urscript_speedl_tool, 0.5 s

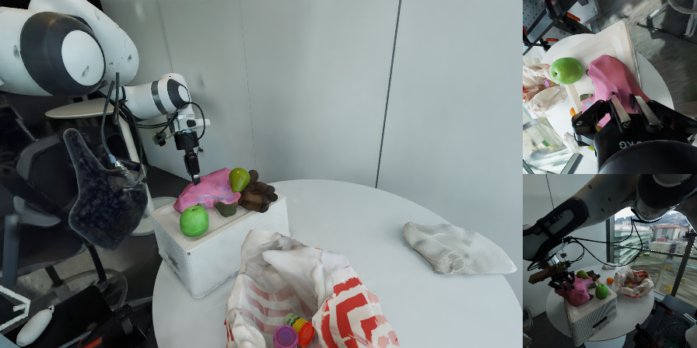R -251 378 767, 11 95 -31, -38 32 86, 33. Camera 596, -3 43 90, 100 8 0

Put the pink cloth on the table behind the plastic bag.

speedl(in_tool([-0.001, -0.001, -0.001, -0.01, 0.01, 0.00]), a=5)
rq_move(255)
